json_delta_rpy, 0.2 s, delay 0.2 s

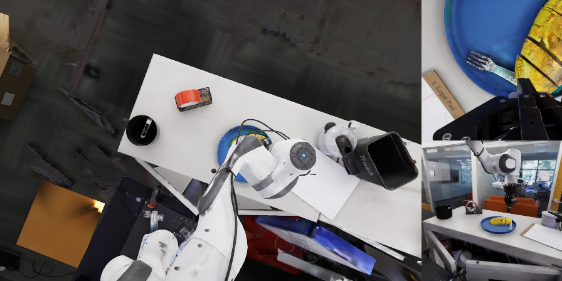R 568 -206 119, -2 1 -100, 64 77 0, 0. Camera 487 -8 1003, 4 2 -100, 44 -90 0

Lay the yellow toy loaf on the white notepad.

{"arm": {"position": {"x": 0.7, "y": 4.9, "z": 10.1}, "rotation": {"roll": 0.0, "pitch": 0.1, "yaw": -3.5}, "grip": 0.46}}
